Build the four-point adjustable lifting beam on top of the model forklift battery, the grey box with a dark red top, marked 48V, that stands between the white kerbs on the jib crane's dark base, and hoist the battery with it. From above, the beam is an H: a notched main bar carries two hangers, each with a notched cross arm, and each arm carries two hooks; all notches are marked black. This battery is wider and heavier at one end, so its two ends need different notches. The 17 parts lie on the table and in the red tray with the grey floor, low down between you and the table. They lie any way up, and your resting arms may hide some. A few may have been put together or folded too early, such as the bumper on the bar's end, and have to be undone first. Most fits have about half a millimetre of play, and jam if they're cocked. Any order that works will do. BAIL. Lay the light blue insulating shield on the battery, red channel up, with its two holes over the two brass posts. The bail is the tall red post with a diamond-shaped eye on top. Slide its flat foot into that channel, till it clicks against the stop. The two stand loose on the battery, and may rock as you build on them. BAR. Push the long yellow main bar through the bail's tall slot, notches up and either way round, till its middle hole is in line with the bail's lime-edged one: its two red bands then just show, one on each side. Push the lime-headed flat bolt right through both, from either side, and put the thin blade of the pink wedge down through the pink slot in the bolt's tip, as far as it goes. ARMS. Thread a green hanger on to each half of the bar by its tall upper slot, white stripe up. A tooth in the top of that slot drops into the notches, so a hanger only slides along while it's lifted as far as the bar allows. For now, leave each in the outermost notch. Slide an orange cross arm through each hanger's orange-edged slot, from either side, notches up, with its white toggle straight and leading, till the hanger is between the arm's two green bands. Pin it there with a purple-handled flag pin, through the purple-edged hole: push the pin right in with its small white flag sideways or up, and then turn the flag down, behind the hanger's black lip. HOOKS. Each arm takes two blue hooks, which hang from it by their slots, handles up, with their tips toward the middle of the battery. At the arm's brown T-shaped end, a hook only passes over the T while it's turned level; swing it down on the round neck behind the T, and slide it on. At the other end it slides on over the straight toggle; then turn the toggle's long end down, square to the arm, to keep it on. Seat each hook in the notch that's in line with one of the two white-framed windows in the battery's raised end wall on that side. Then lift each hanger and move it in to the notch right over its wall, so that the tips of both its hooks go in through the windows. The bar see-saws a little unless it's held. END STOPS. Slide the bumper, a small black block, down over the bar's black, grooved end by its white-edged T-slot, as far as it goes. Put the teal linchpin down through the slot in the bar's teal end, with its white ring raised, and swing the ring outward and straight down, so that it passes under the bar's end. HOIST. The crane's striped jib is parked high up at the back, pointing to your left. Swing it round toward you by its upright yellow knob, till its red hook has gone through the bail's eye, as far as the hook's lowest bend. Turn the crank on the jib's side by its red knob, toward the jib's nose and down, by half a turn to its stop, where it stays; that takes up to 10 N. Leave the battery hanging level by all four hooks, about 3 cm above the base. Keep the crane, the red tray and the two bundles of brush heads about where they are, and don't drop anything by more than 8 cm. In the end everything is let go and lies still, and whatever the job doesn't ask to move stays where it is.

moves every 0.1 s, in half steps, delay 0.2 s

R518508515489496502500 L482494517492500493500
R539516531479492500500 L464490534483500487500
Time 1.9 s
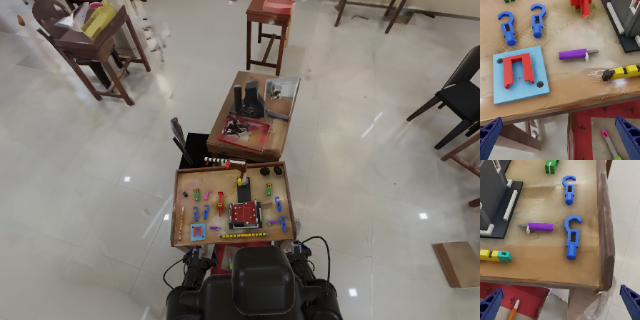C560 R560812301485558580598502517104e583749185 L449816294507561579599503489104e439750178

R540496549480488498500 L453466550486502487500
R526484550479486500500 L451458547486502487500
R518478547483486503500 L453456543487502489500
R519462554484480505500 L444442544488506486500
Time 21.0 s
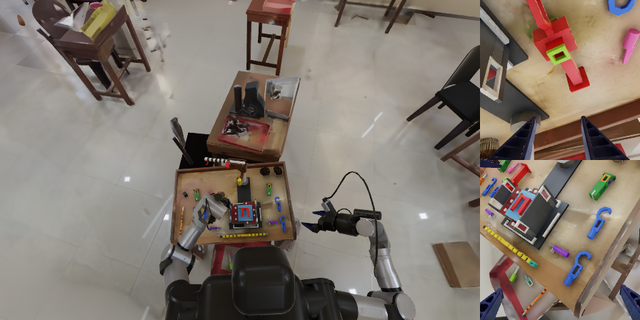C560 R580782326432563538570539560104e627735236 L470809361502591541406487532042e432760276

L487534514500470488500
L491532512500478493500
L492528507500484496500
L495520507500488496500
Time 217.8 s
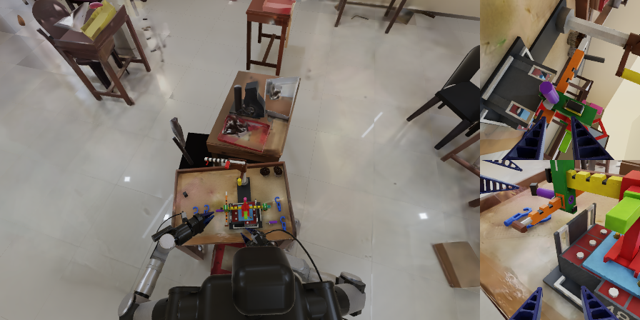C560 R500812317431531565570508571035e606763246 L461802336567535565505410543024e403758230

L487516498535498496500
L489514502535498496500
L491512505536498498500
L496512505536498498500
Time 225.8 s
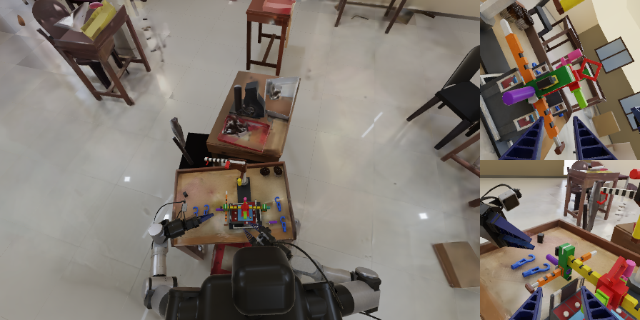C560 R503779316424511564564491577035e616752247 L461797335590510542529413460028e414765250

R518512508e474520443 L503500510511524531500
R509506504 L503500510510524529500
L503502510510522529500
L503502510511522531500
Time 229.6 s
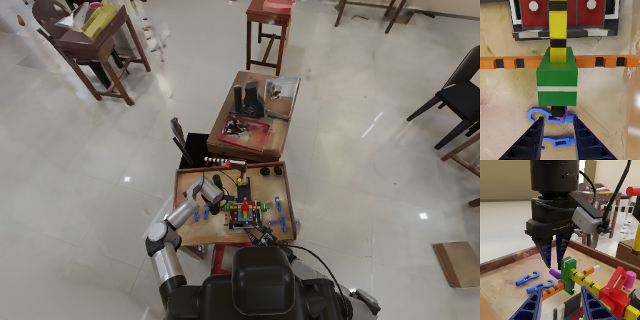C560 R504777315422501563563493578035e611758231 L465805344507600501501501400028e424732292

L495514503
L498512501
L500512500
L499514498
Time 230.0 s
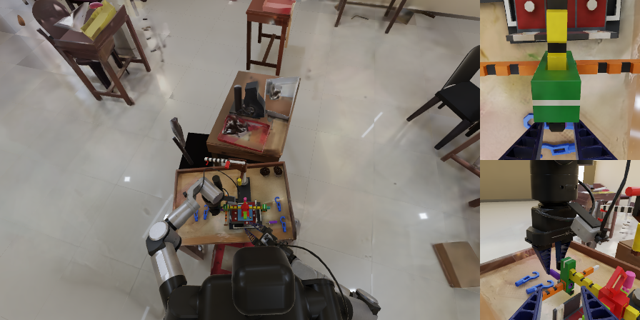C560 R504777316422501563563493578035e611758231 L465808344508600500501500400028e424732292

L498516497
L498512497
L497506499500500500472
L497504499500500500472
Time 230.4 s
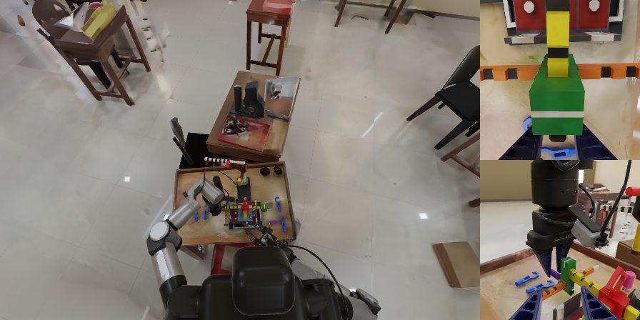C560 R504777316422501563563493578035e611758231 L465810344508600500501500400028e425733292

L497504499500500500485
L497504499500500500487
L497502499500500500487
L499502498500500500487
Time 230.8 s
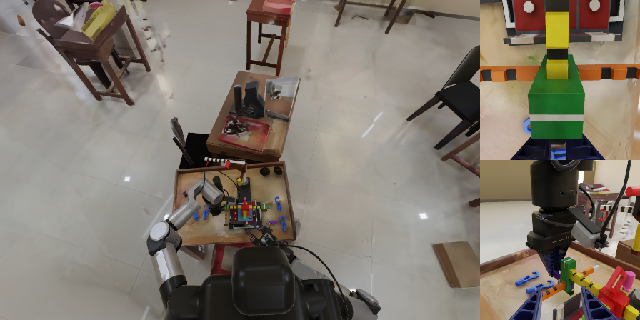C560 R504777316422501563563493578035e611758231 L465811344508600500501500400014e425733292

hold
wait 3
L500500500504498500490
L503500501507498500490
Re505496509
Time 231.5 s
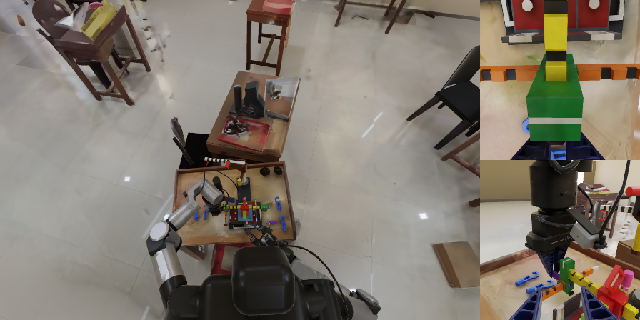C560 R504777316422501563563493578035e612758231 L465811344508600501501501400014e424734291

Re505496509
hold
hold
L498500501518500499490
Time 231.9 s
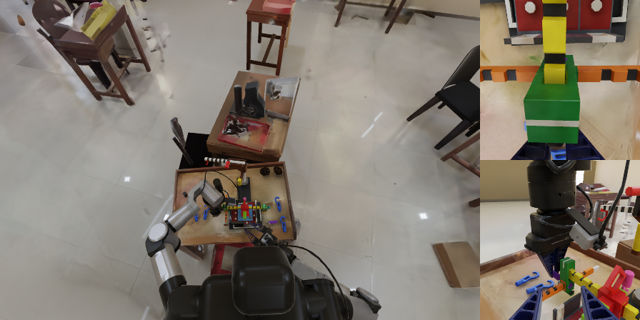C560 R504777316422501563563493578035e612758232 L466811344508600503501503400014e422734290

L499500503534500499490
L502500499539500500490
L506498499539500500490
L506498499538502499490
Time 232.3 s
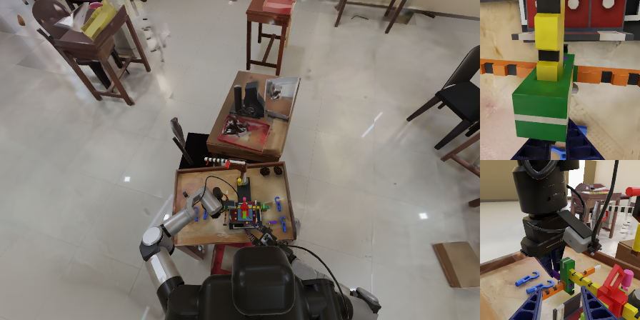C560 R504777316422501563563493578035e612758232 L465811345508598519503519402014e416735286

L503500498538502499490
L503500498538500499490
L505500497537500500490
L502500496537500500490
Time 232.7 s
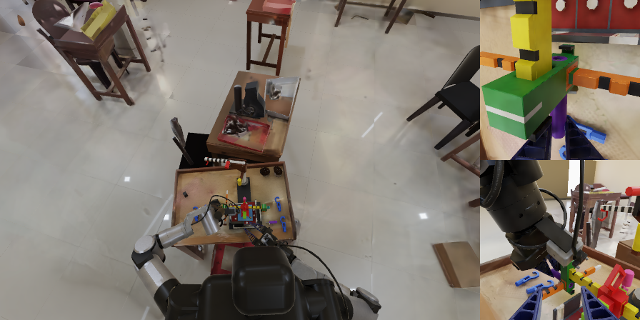C560 R504777316422501563563493578035e612758232 L465811345507588547503546412014e409739278

L502500496538500499490
L502502496537498500490
L502502496537498500490
L501504495520500498490e501534462
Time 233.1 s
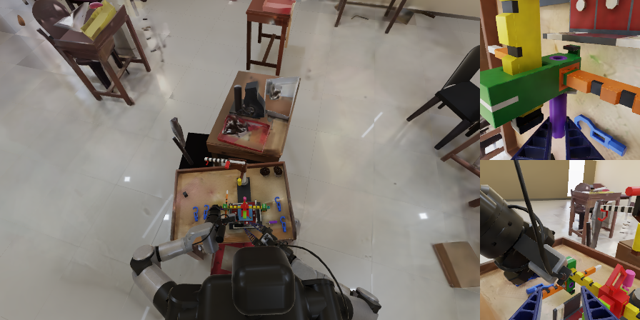C560 R504777316422501563563493578035e612758232 L465810346507571570504570429014e406746269

L500506493e502514483
hold
hold
hold
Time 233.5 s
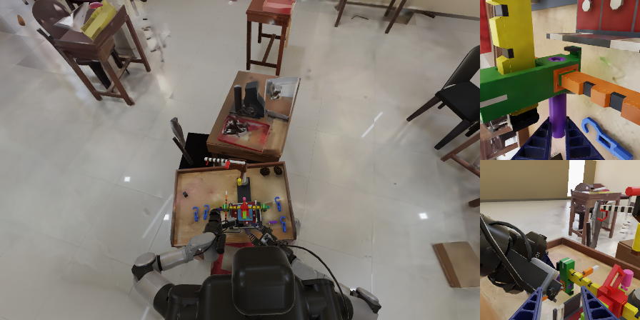C560 R504777316422501563563493578035e612758232 L465810345507562578505578438014e406751263

hold
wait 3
L501500502516500500490
L501498502531498501490
L497508495532496500490
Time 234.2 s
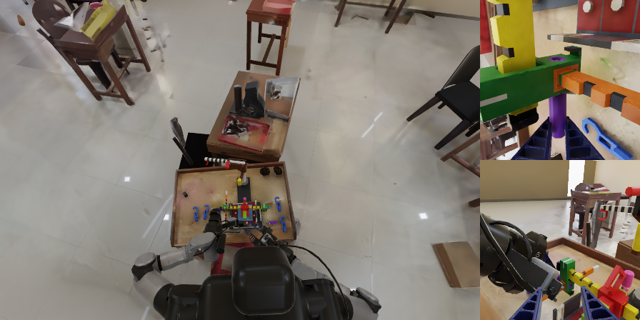C560 R504777316422501563563493578035e612758232 L466809346507560580505580440014e406752262

L495508496534498499490
L495508496533498502490
L495510496533498502490
L496510498533498502490
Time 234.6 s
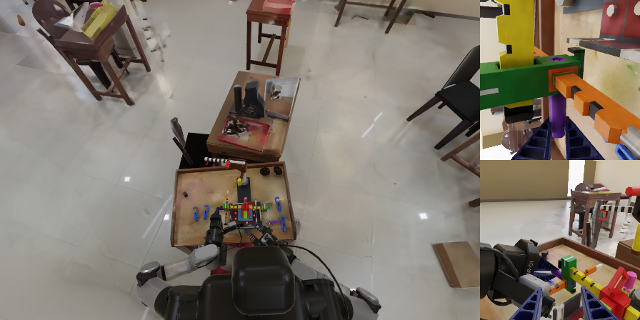C560 R504777316422501563563493578035e612758232 L466808346506537593506593463014e409760254

L494510497533498502490
L495508499533498502490
L494508497533496502490
L495508499520498502490e532520491
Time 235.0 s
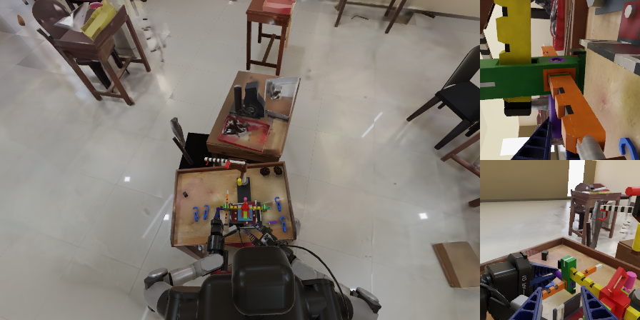C560 R504777316422501563563493578035e612758232 L466808346506511599507599488014e416766249

L496508500
L494504501
L497504499
L499504498
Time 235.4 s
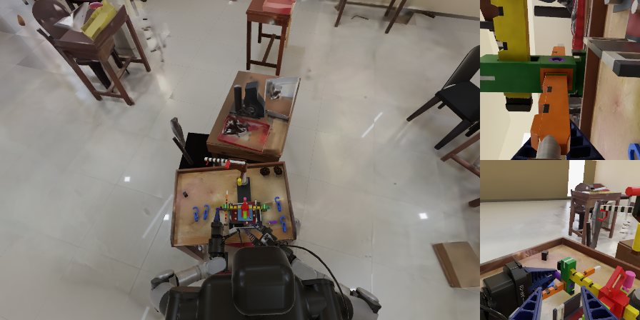C560 R504777316422501563563493578035e612758232 L466808346505499600506600500014e421770248

hold
hold
hold
hold
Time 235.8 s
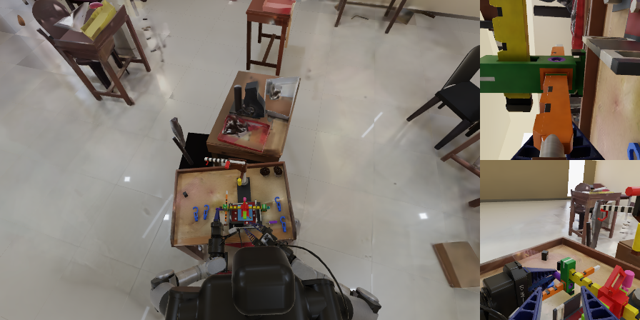C560 R504777316422501563563493578035e612757232 L465809346504500600506600500014e421770248

hold
R517520493488502495500 L500500500500500500514
R535540484479502491500 L500500500500500500512
R537556488474502487500 L498500489500500500510
R535562501471506486500 L499498478
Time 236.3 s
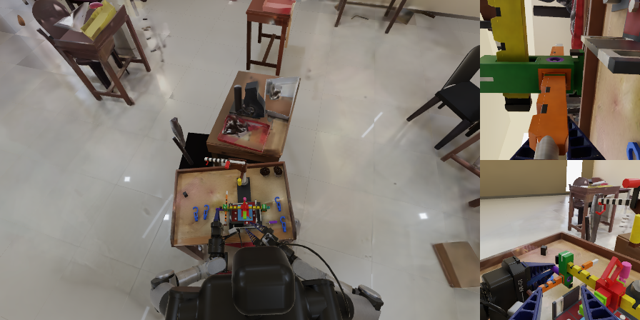C560 R507780315423506564564497577035e615754236 L465809346505500600506600500019e421770248

R523544503478504490500 L500498479
R522544501481506490500 L500498468
R527556503475510489500 L497496455
R522548501480508489500 L499500462
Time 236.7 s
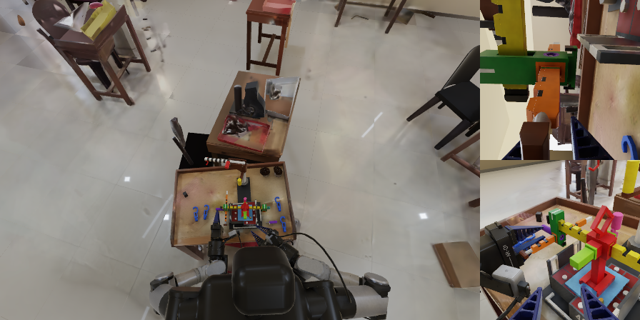C560 R514791315427524564567505574035e622745245 L465809342505500600506600500024e420770245

R522546499482510489500 L500496484
R528556493477514488500 L499494498
R524546493481512490500 L498496501
R522544490483512491500
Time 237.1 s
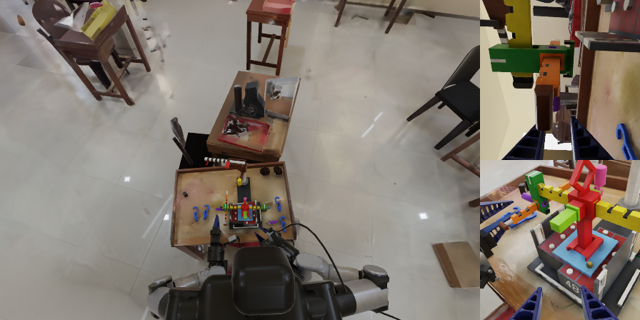C560 R519802315435540564573511567035e622743251 L465810336505500600506600499024e419770242

R527556482478516490500
R521546484481512490500
R520544482482512492500
R525554476479516491500e489524488
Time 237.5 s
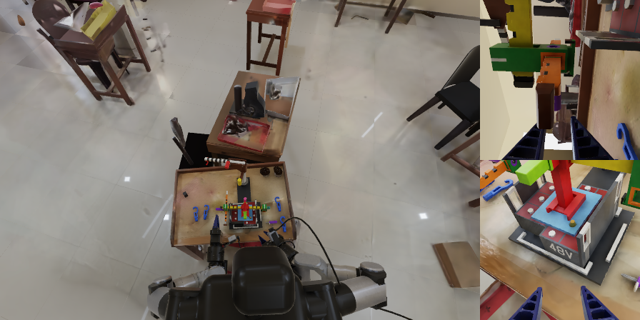C560 R525812312445554564581515557035e621744253 L465809336505500600506600500024e419770242

R521550476482514492500e488524484
R522548474482516492500
R525554467481518490500
R522550466481516490500
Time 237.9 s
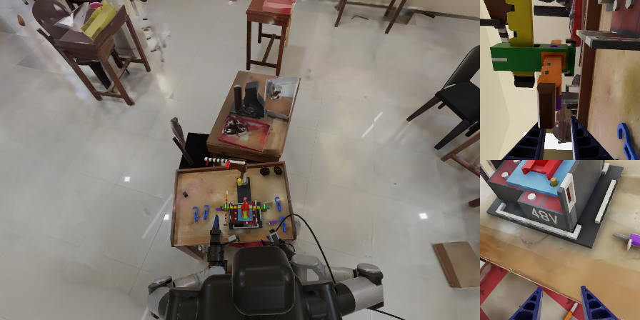C560 R529822308455565561587517546035e619747253 L465809336504500600506600500024e419770242

R518550464480516493500
R518554459480516493500
R519554457480516493500
R516554456480516493500
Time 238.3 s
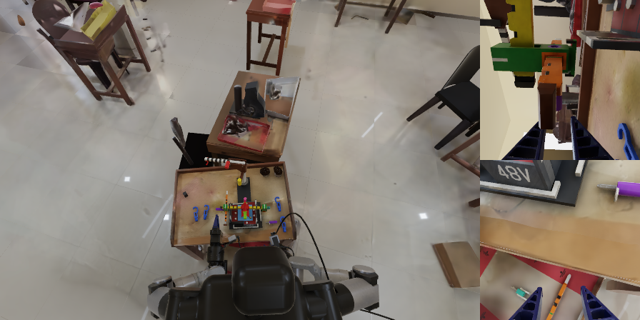C560 R534832301466576556593517533035e616751251 L465809336505500600506600500024e419770242

R514556453477516492500
R514556453477514492500
R510554453480514493500e477528476
R508556449478516494500e472532472
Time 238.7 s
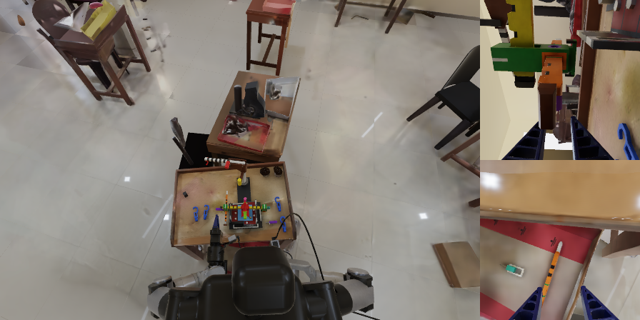C560 R537843292476585547597516520035e612756249 L465809336505500600506600500024e419770242

R508558449478516494500
R504558454479514491500
R497558451477514492500
R493558451478514494500
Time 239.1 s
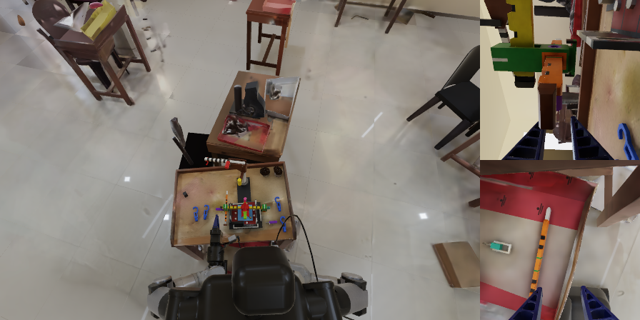C560 R538854282485592535599514507035e607762246 L465809336505500600506600500024e419770242

R498536473486508496500
R489536474485508495500
R480550470481510495500
R476552466481510495500
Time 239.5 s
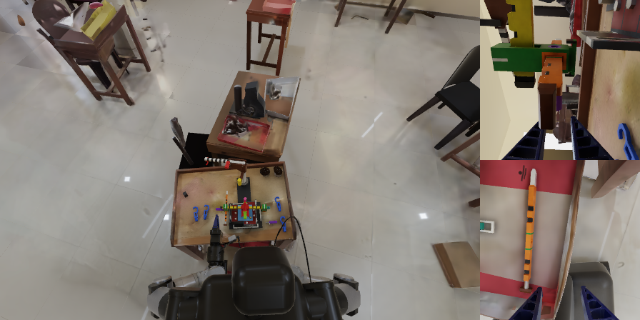C560 R537864274491597524599510497035e600767245 L465809336505500600506600500024e419770242

R475550477482508492500
R466544485483508494500
R478528499491506496500e455518503
R482520506494504497500e464512502
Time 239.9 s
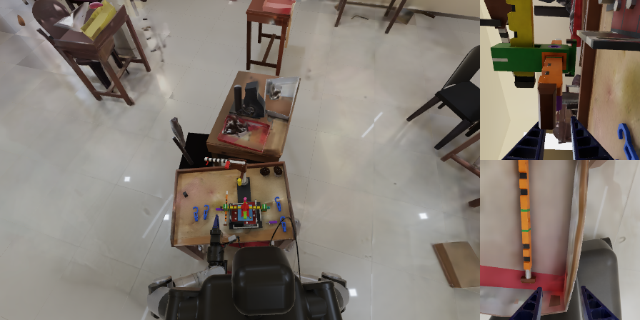C560 R531874268496599510599505490035e590772247 L465809336505500600506600500024e419770242

R476518507492504498500
R472514512495502499500
R481512511496502498500
R490508503
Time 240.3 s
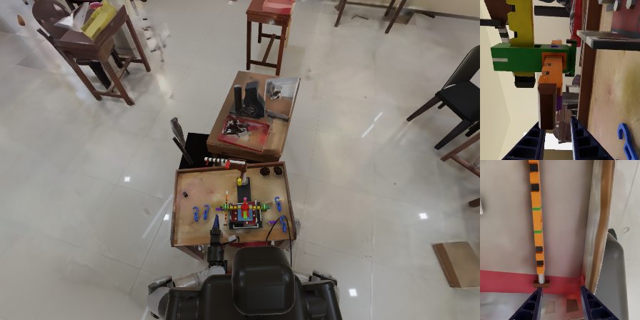C560 R526878269498600505599503487035e581775249 L465809336505500600506600500024e419770242

R491506505
R491506505497500499500
R487506505
R490506506497502499500
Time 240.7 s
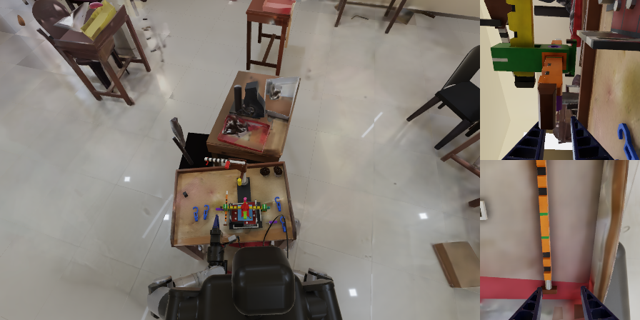C560 R524880269499600503599501487035e577776251 L465809336505500600506600500024e419770242

R489506504
R490504506
R490504503498502501500
R494502501e495498515
